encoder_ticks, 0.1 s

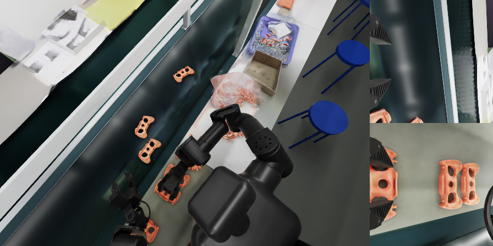R joints -41 -34 75 -133 -34 61 19, 215 121 26, -9 64 -76, 99 14 0, 58. L joints 19 48 0 -144 68 43 44, 429 212 104, 81 -9 -58, -11 -99 0, 59. Camera 164 23 1018, 22 -26 -94, -75 -66 0
1587,1662,2896,536,1660,2738,2264,58,2268,2590,2054,414,2824,2535,2547,59

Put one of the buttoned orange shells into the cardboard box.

1587,1664,2894,534,1659,2741,2263,59,2268,2590,2054,414,2824,2535,2547,60
